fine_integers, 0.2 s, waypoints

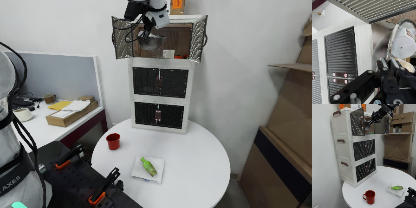R 650 69 691, 58 60 -55, 60 14 78, 10. Camera 15 -368 625, 80 46 -39, 50 -86 2
64966,6899,69050,13750,22126,13687,958

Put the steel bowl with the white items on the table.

57783,3695,66924,13515,22309,13652,4
